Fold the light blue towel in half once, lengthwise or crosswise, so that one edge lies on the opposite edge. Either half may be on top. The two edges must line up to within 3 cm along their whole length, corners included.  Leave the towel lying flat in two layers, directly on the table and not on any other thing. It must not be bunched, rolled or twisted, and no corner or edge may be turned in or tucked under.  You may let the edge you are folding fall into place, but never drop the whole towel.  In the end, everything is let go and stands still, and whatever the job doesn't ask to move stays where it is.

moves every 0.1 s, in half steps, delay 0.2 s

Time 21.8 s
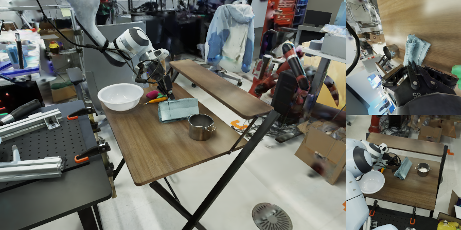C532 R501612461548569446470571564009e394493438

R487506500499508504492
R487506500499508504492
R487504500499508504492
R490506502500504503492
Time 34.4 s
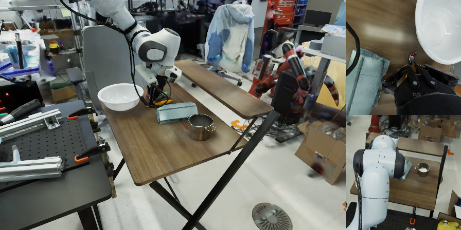C532 R476627476471595507444477579011e418492414

R486484463494492501490
R485490465494494501490
R485492465494494501490
R485492465494496501490
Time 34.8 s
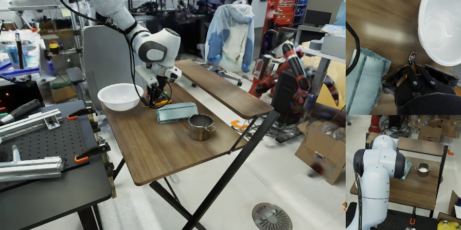C532 R476627475471595507442476578011e418492413

R485492465494496501490
R485492465494496501490
R485492465494496501490
R485492465494496501490
R487492469494496501490
R489492478
R490492487
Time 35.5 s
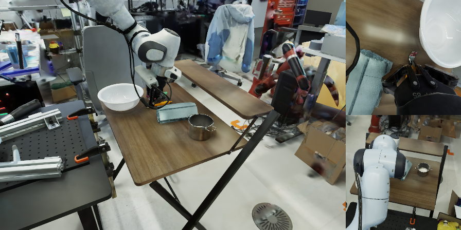C532 R475627473470595505442477578011e418491413

R492492494
R494492498
R499492502
R502492504
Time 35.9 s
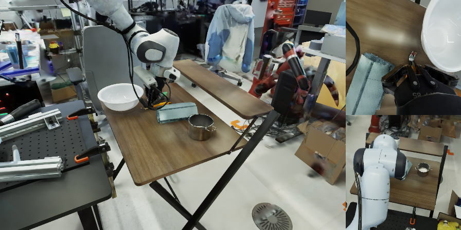C532 R474627470470595503441478577011e418489412

R505492507
R503494505
R503496505
hold
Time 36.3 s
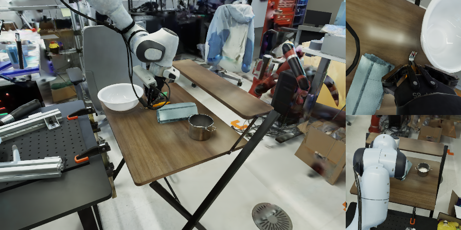C532 R474626471470595504440478577011e417489412

hold
R502502501500500500520
R502502501500500500520
R502502501500500500519
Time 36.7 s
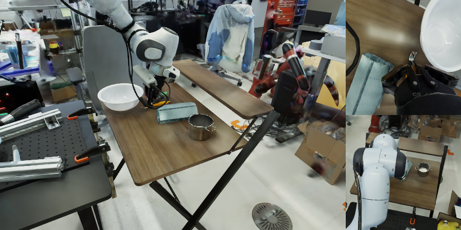C532 R474626471470595504440478577011e417489412

R502502501500500500510
hold
hold
hold
